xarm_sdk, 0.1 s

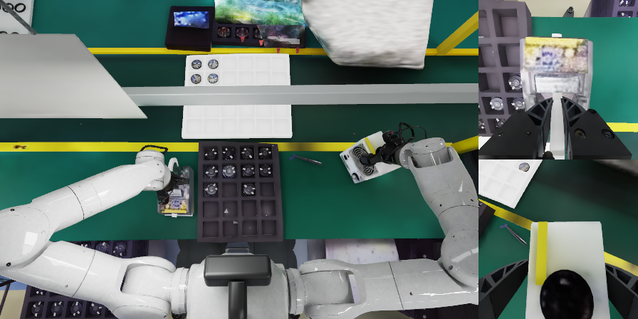R 401 -498 165, 33 15 -93, 40 -91 0, 88. L 283 240 143, -2 0 -100, -2 100 0, 14. Camera 154 -1 1113, 23 0 -97, 0 -100 0
right.set_servo_cartesian([401.3, -497.9, 164.6, -179.8, -21.5, 23.7])
right.set_gripper_position(831)
left.set_servo_cartesian([283.2, 239.8, 142.5, 179.9, -0.9, -178.9])
left.set_gripper_position(136)

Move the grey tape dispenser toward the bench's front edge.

right.set_servo_cartesian([402.5, -498.1, 170.4, -180.1, -21.4, 23.9])
right.set_gripper_position(445)
left.set_servo_cartesian([287.4, 240.0, 149.7, 179.8, -0.2, -178.8])
left.set_gripper_position(0)
